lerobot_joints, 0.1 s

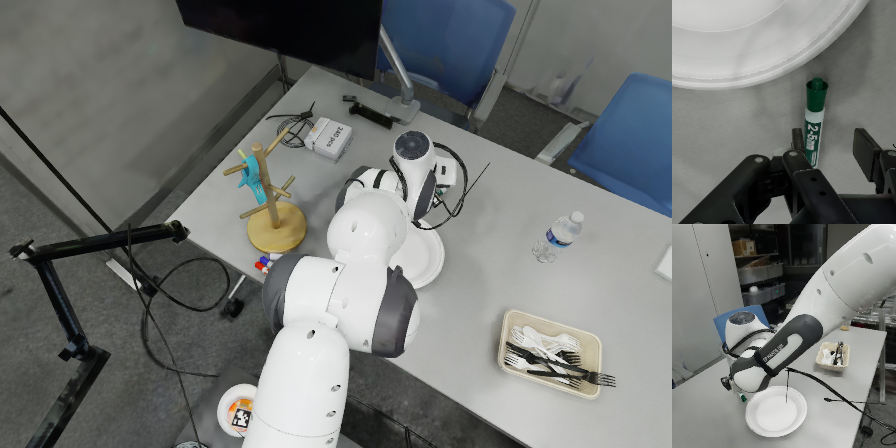R joints 15 58 -9 -76 -1 152 36, 815 102 64, 35 -7 -93, 38 92 7, 42. Camera 120 -36 1068, 43 26 -87, 51 -86 0
{"j1.pos": 15.2, "j2.pos": 57.5, "j3.pos": -9.4, "j4.pos": -75.6, "j5.pos": -1.4, "j6.pos": 152.4, "j7.pos": 35.9, "grip.pos": 47}

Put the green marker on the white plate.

{"j1.pos": 15.7, "j2.pos": 58.3, "j3.pos": -10.3, "j4.pos": -74.9, "j5.pos": -2.7, "j6.pos": 152.9, "j7.pos": 35.1, "grip.pos": 47}
